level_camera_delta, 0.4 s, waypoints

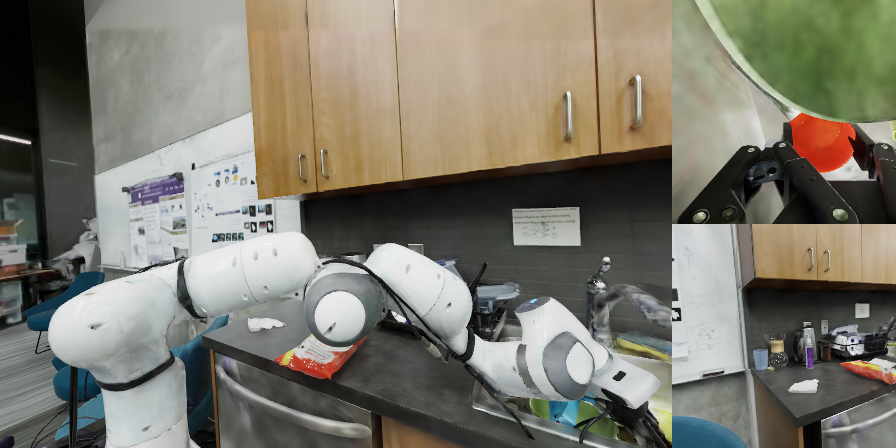R 568 466 460, 54 81 -21, 60 -20 78, 52. Camera 524, 0 2 100, 100 6 0

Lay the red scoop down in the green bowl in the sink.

R503501509498497502460
